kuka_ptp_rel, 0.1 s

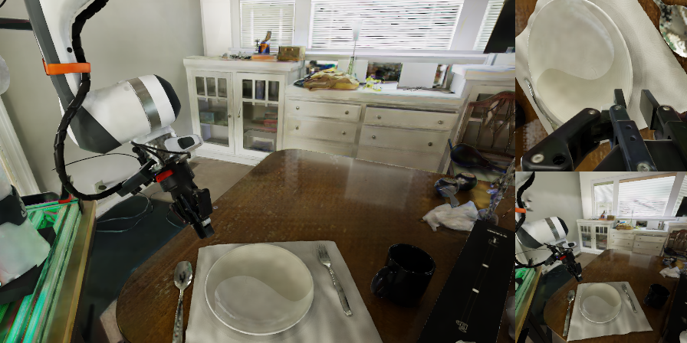R joints -28 10 27 -159 -105 146 68, 363 -60 98, 28 -49 -82, -42 71 -57, 23. Camera 288 -525 473, 35 82 -45, 92 -39 0

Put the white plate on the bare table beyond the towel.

PTP_REL {A1 0.00, A2 0.06, A3 -0.05, A4 0.05, A5 0.28, A6 0.16, A7 -0.34}
GRIP(23.0)
